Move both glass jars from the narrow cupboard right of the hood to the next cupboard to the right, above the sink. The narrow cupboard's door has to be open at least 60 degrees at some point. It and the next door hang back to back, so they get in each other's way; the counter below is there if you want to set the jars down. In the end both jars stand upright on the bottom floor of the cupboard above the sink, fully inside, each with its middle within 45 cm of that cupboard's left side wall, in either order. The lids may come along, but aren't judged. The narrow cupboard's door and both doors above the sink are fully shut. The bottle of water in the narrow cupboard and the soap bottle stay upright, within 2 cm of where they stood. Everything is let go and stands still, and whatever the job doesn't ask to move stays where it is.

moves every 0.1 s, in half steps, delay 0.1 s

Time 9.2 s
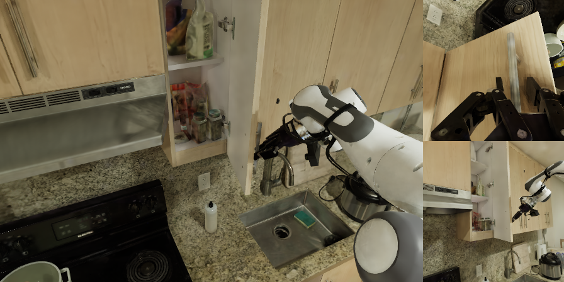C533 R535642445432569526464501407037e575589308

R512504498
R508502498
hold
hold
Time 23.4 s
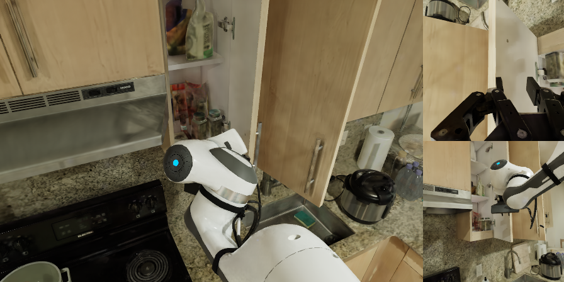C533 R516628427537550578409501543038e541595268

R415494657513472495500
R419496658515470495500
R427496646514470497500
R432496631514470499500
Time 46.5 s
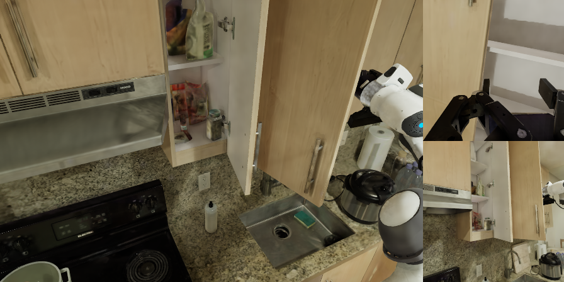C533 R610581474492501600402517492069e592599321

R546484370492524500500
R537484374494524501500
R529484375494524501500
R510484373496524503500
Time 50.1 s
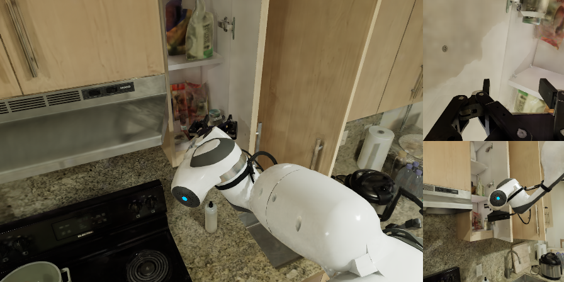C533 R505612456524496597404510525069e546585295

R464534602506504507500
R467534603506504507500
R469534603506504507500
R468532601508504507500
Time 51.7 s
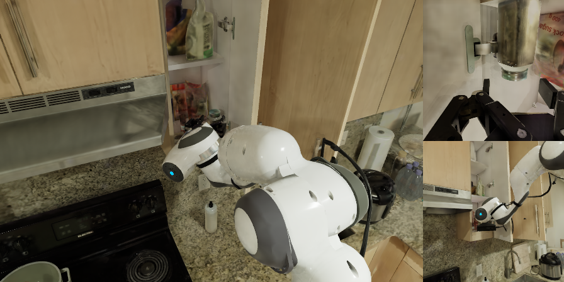C533 R501630488531502595405500531069e535587331

R487488499506498499500
R494494499
hold
hold
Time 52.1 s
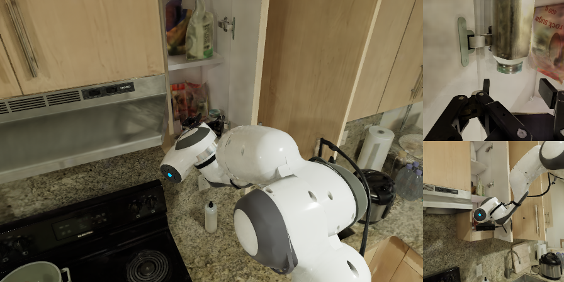C533 R499628488531499595405500531069e535587331

hold
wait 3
R504502511
R507502525
R512502536
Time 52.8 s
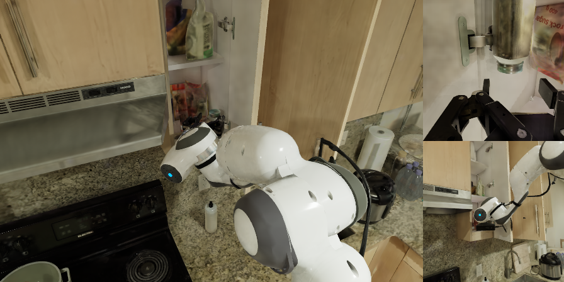C533 R500628488531499595405500531069e535587332

R513504544
R512506547
R510508547
R508510545
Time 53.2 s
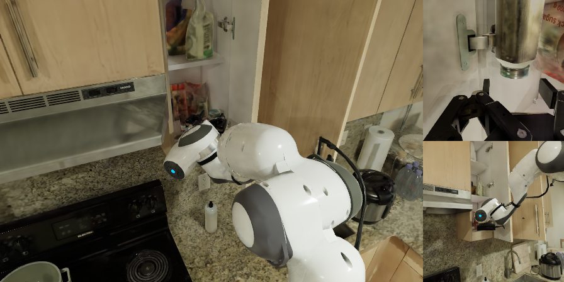C533 R502628494532498595405500532069e535588336

R507510543
R504510538
R503510532
R499508523
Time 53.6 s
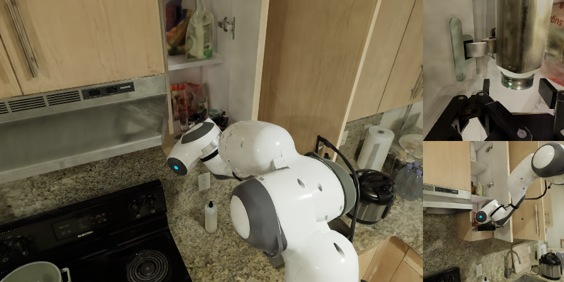C533 R504630499532498595405500532069e534590340

R497506513
R496502509
R497502505
R497502505
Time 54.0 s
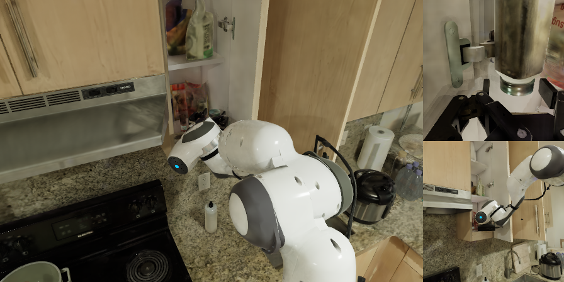C533 R504630500532498595405500532069e534590341

R496502503
hold
hold
hold
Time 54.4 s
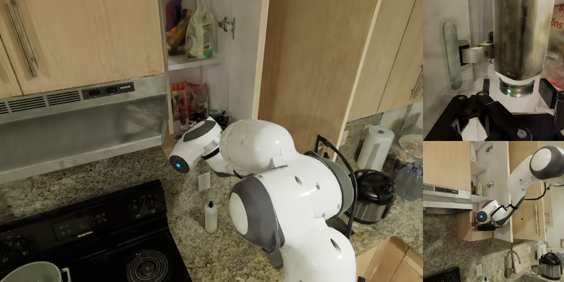C533 R504630501531499595405500531069e534590341

hold
hold
hold
hold
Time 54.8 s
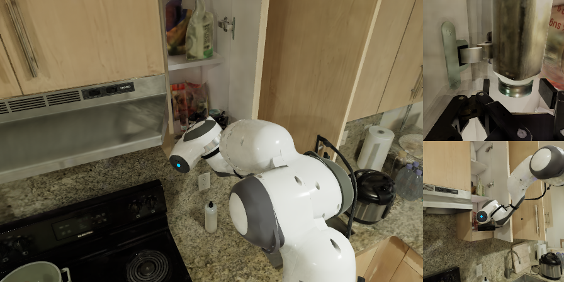C533 R503630501530500595405500530069e534590341

hold
hold
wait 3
R502500500502500500460
R502500500502500500460
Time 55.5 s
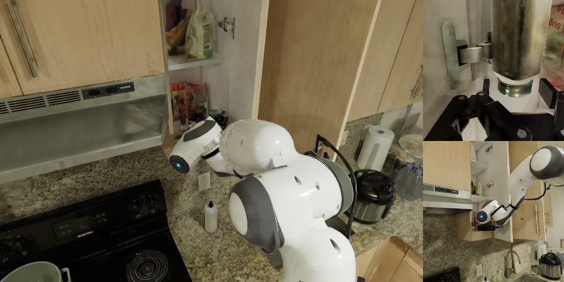C533 R503630501530500595405500530065e534590341

R502500500500500500460
R502500498500502500460
R502500498500502500460
R502500498500502500460
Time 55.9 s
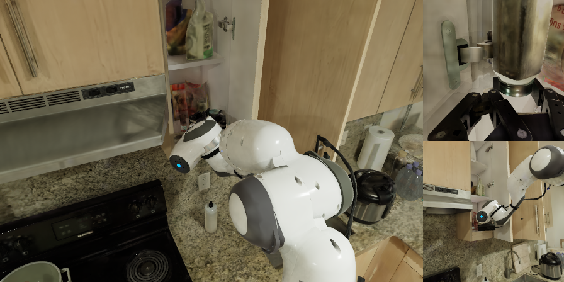C533 R503630501530499595405500530045e534590341

R502500498500502500460
R502500498500502500460
hold
hold
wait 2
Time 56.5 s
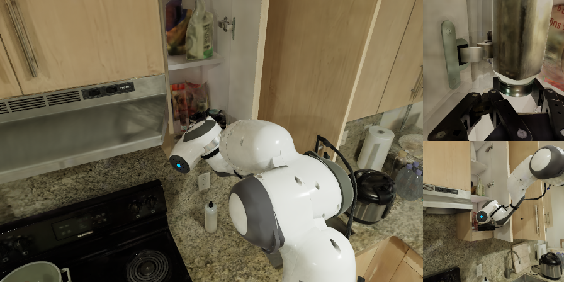C533 R503630501530499595405500530045e534590341

hold
hold
hold
hold
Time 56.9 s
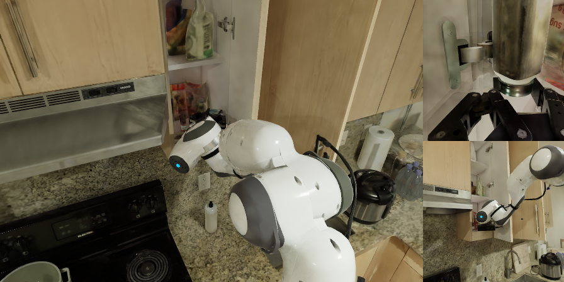C533 R503630501531499595405500531045e534590341

R500490498
R497482496
R494470491500498500490
R489460486500496500490
R488456484502494498490
R488458484500494498490
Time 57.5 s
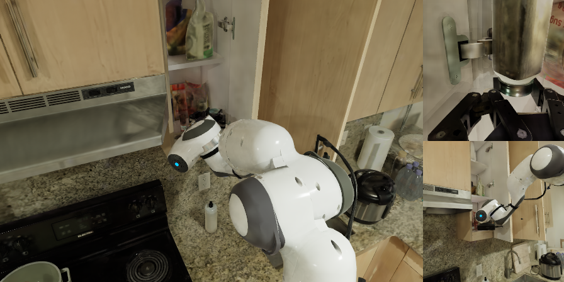C533 R503629500532499595405499532045e534590340

R491470488500494498490
R494480491
R494488493
R495490495
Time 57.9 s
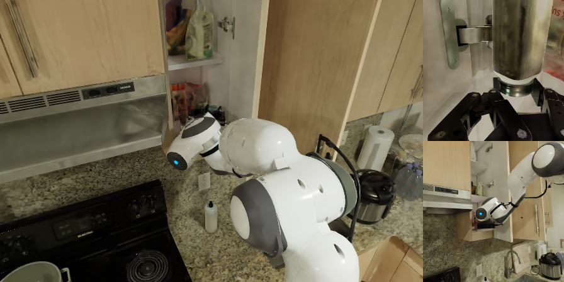C533 R502625499531499595405500531045e534589338

R495488495
R497488495
R499490496
R502494498
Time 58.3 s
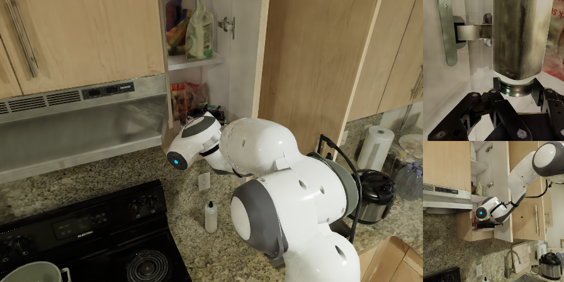C533 R501624498529499596404500529045e535589338

R504500501
R505502503
R503502504
hold
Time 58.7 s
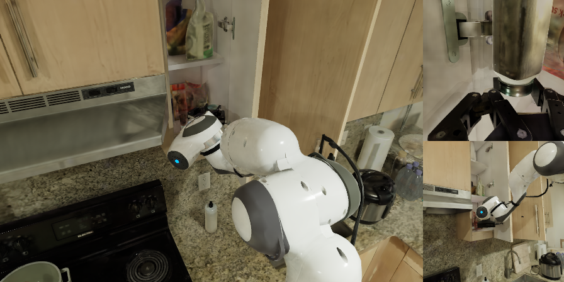C533 R502624498529499596404500529045e535589337

hold
hold
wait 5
R499494486500496500490
R498490470500490500490
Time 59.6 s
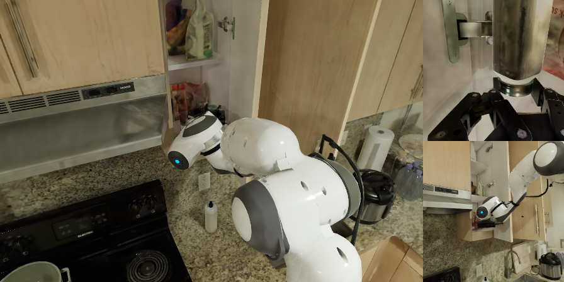C533 R502624498529499596404501529045e535588336

R495480438500482500490
R499472406500478502490
R503462371501472504490
R506456343501468504490
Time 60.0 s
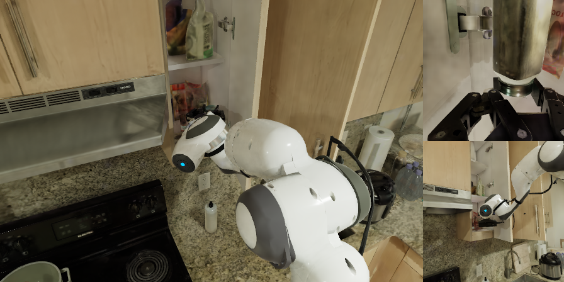C533 R499622492520499598402502520045e537586330

R513454328501468506490
R521454318501470506490
R529454318501472506490
R535454319501474506490
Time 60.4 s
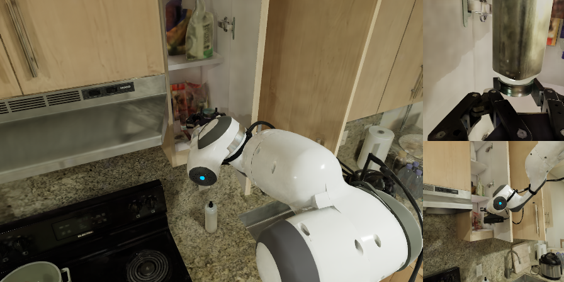C533 R498614468499500600400504500045e543584305

R545454325502478508490
R552452330502480510490
R563452335502482510490e595564341
R573452342502484512490e599578350
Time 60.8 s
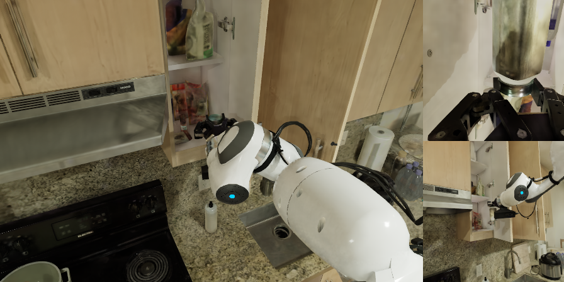C533 R504607445488500599401505488045e551589282

R593452358502490512490
R608454371502494510490
R622456392504500507490
R637458412504504507490e540578410
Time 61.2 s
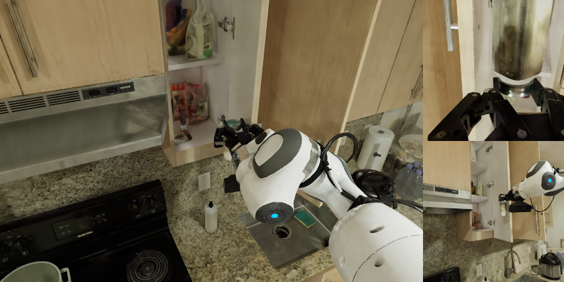C533 R519601426484501599401503484045e560599264

R646462428504510507490e523568426
R649464440502512508490
R650466448501516506490
R649466452501516506490
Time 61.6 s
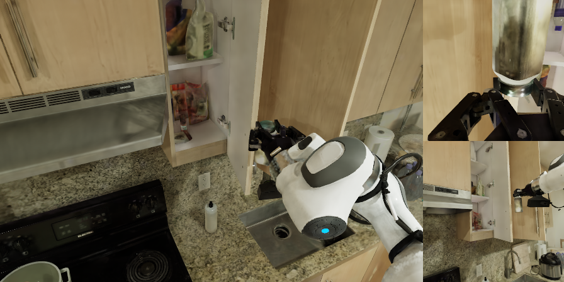C533 R539597417489500599401503489045e561607254

R651462458501518506490
R651458460501520506490
R652454466501520506490
R655454469501522506490
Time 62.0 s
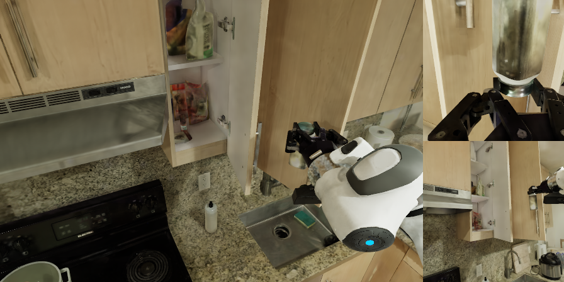C533 R562593410500500600400503500045e557611249

R657452481501522506490
R658452493501522506490
R653452527501522506490
R647450559499522506490e526430576
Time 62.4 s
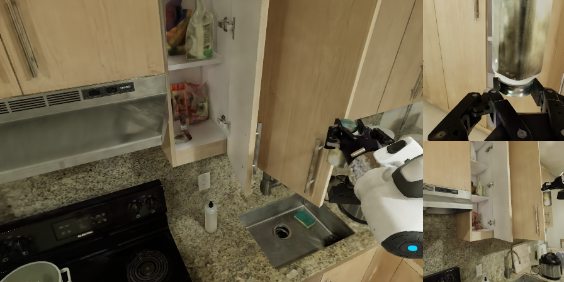C533 R588587404515498599401502515045e555609251

R636452594497518505490e545418599
R628448622499516504490
R614448646499510506490
R605448658501506506490
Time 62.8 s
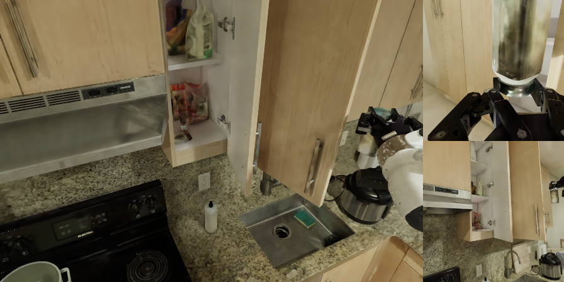C533 R607582413525499597403502525045e560602261

R593450668
R581452673501498504490
R558456676501490504490
R537460676502484502490e598484663
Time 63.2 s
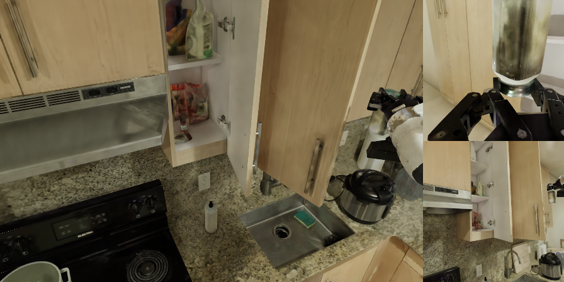C533 R620578434526500597403501526045e574595280

R508466672502478502490e587496661
R484472667500474500490
R458482660500470500490
R441486658502468500490e543516654
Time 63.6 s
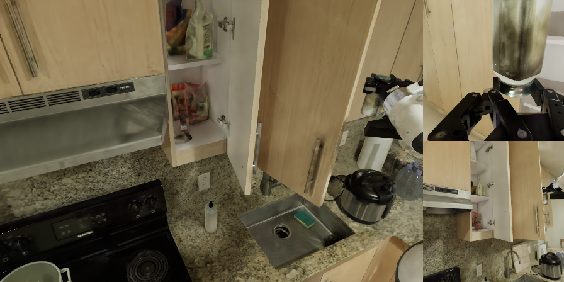C533 R621578457515501599401500515045e586595301

R423498651502468500490e535524646
R412510647504468499490e526530644
R412534635504466499490
R414552624506466499490
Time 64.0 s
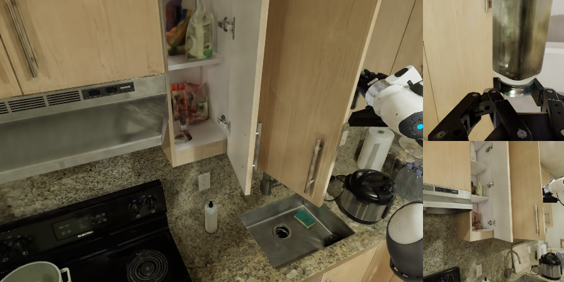C533 R611584478500502600400501500045e594600320

R427574607507466503490
R438592595507466505490
R446610585508468507490
R449620580508470507490
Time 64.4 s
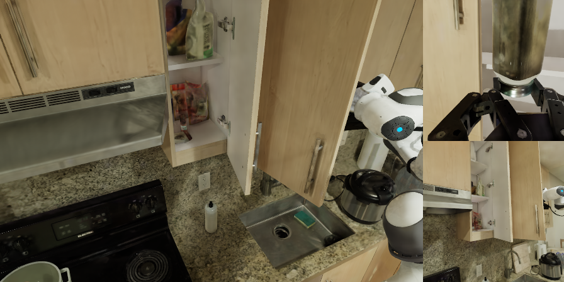C533 R601599491486503599401502486045e601610332

R447624579508474507490
R443624579508476507490
R434618585508482507490
R428614593506486507490
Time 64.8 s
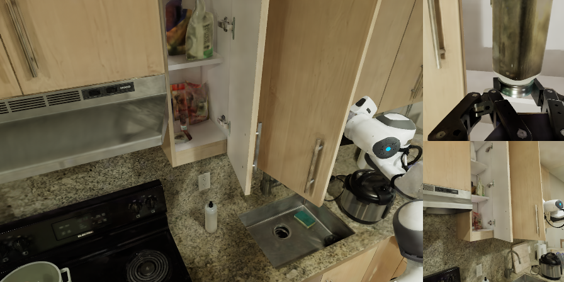C533 R595621499475503597403502474045e609626342

R418590613506494507490
R409568630506502507490
R407540638505508505490
R405518639505510505490
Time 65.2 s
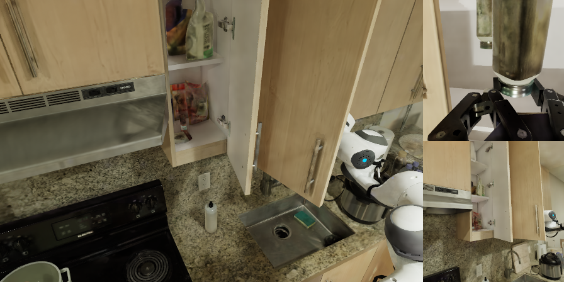C533 R585637513474503596403501474045e610639353

R414502624507512503490e441574600
R427496611507512503490e441574590
R444500592505510505490
R455510577503508505490
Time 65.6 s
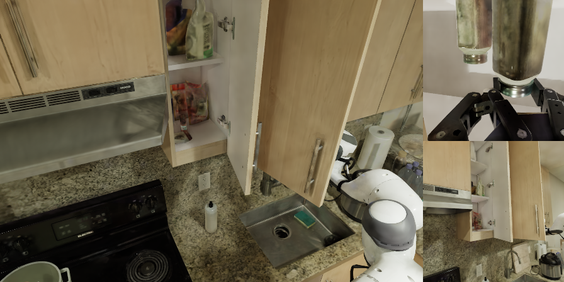C533 R576638527479501598402502479045e604647364

R465516558503506505490
R469512545503504505490
R470510533
R471510527
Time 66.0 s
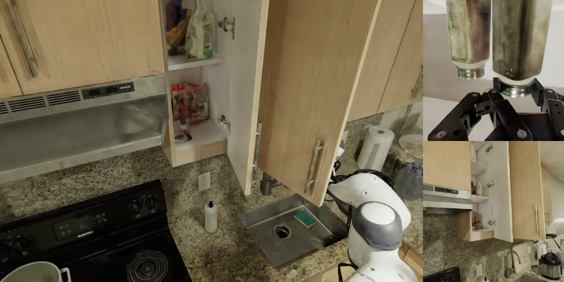C533 R574642533483500598402501483045e601655369

R470502523
R468500521
R465500520
R463500518
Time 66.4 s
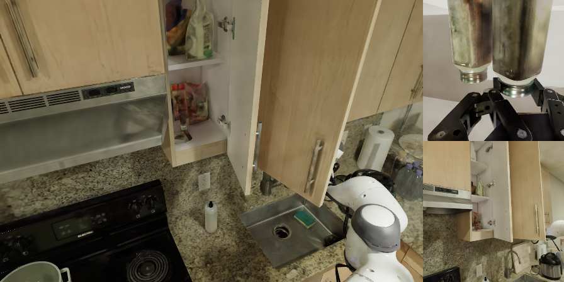C533 R575643534483499599401500483045e600657370

R463500518
R467500517
R474500514
R489500506
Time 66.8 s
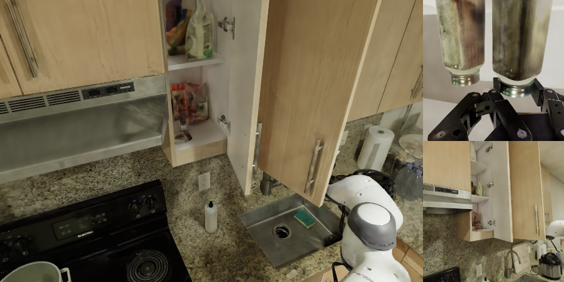C533 R570643536482499598402500482045e598657372

hold
R507500496
R509500496
R505500495
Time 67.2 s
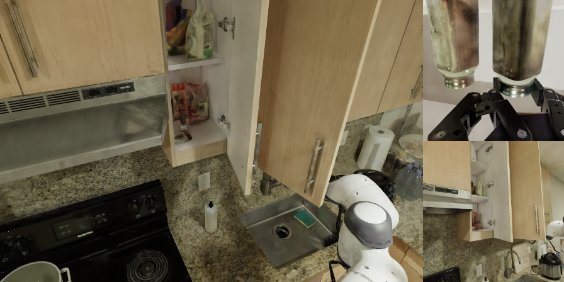C533 R570643537483499599401500483045e597658373

R503500495
R501500496
R499500496
R497500496
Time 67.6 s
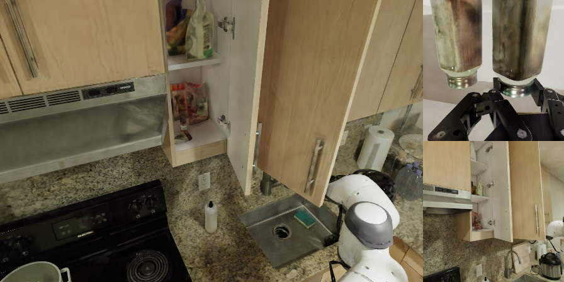C533 R571643537483499599401500483045e597658373

R495500495
R495500495
R495498495500498500524
R495496497500498500524
R499490484500496498524
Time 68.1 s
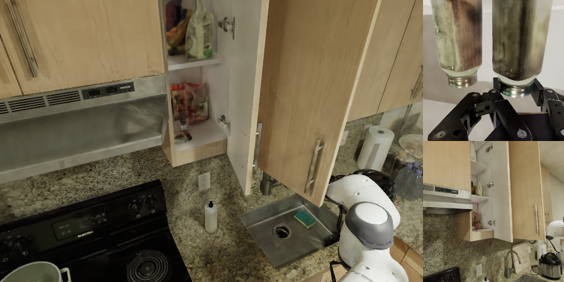C533 R570643536483499599401500483048e598658372

R504484469500494498516
R508474443502490498508
R514468421503486495500
R526470411501484496500
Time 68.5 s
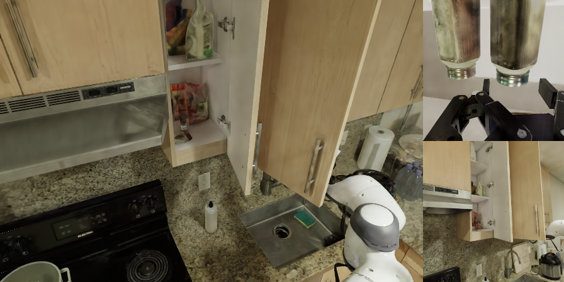C533 R571639531479497598402501479068e602655368

R536474407499486494500
R536486421494490493500
R535494435490494492500
R523502454489498494500
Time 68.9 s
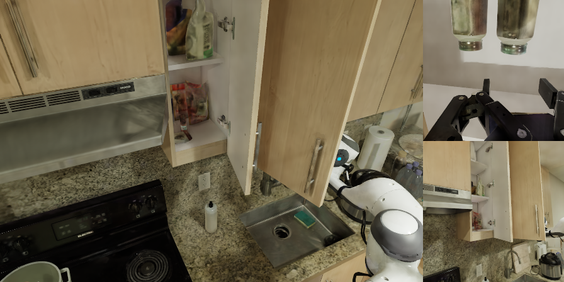C533 R578633518472495596404504472068e609650359

R514504468487500497500
R503506483489500498500
R498510492491500498500
R498512498492500500500
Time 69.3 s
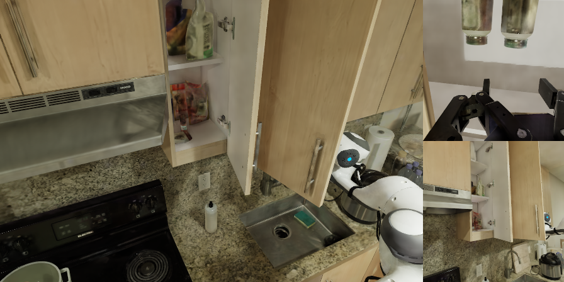C533 R580633514472497596404505472068e611645354

R500512500494500501500
R500512500
R502510500
R502508500
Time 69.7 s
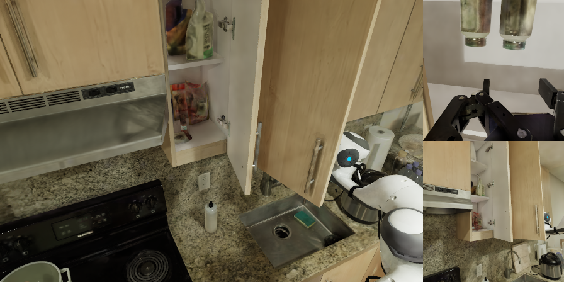C533 R579634514472499596404504472068e611644354

hold
hold
hold
hold
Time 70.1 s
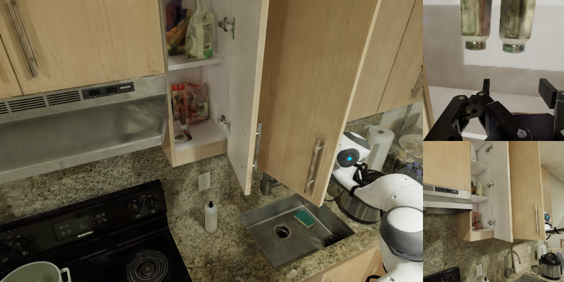C533 R580634514472500596404504472068e611643354

hold
hold
hold
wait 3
R510492490502498500460
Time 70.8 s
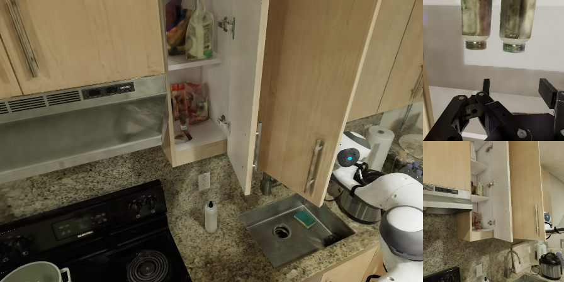C533 R580634514472500596404504472068e611642354

R520486477502494498460
R542470454501494496460
R558454437500494492460
R570424424496500489460
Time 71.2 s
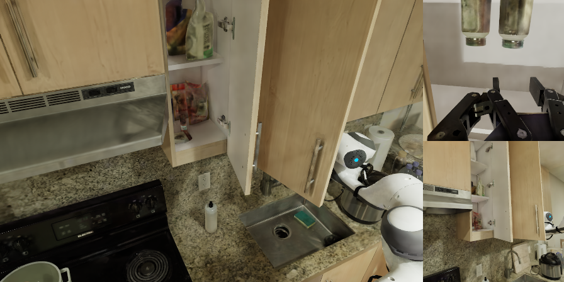C533 R582632510469499595405504469041e611639352

R574402417491506486464
R569382420486518482474
R562372426482526481484
R556382419482532481493
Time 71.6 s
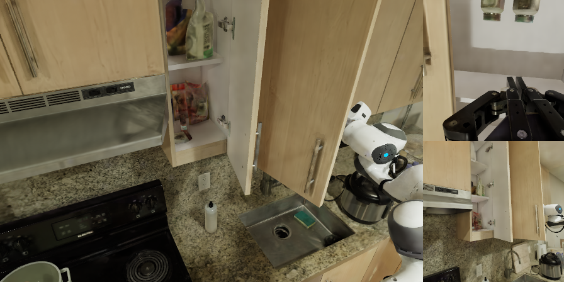C533 R594617498470500595405507470004e608625342

R553398411480536484500
R558432390483534487500
R563460374484532491500
R559484365487528495500e434422363
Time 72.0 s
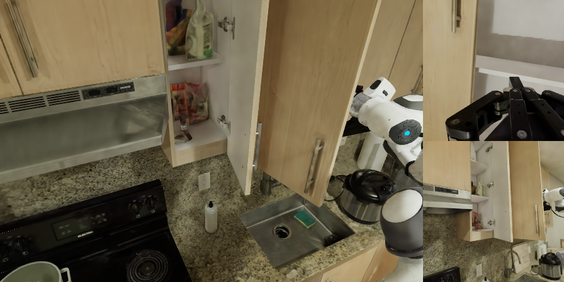C533 R603596484485506599402512484000e597605329

R555500362487526497500
R541504365489522498500
R531504367491522498500
R523500368494522499500
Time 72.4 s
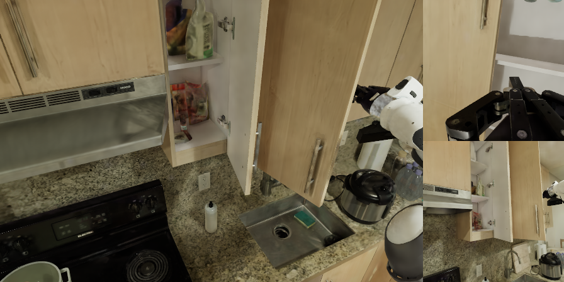C533 R613591463497509600401513496000e588595309

R519498365494522501500
R501496361496520501500
R486494354498518500500
R451492355500516500500
